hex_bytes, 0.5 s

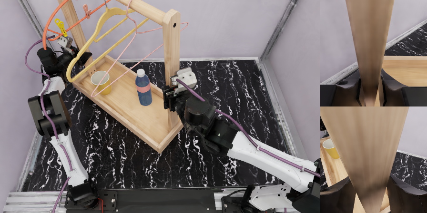R 30 575 444, -35 3 94, 94 -5 35, 46. L -347 739 772, 63 1 78, 78 -3 -63, 18. Camera 946, -1 84 54, 100 1 0

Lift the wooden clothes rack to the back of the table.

7DCA988A4986803822F978048BE7D996A7EA80DFFF
